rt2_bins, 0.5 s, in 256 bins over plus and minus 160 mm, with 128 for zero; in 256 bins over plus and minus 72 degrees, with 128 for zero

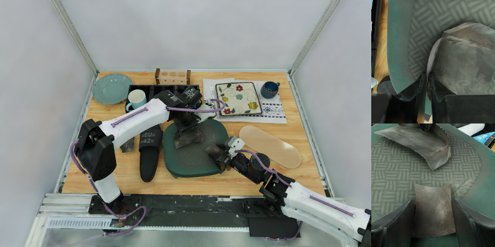R 188 -88 138, 64 75 -17, 76 -64 7, 45. L 283 31 140, 22 -31 -93, -94 -34 -11, 6. Camera -112 13 856, 51 2 -86, 2 -100 -1

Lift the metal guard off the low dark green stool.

0 139 137 201 126 133 132 255 123 127 181 128 128 169 255
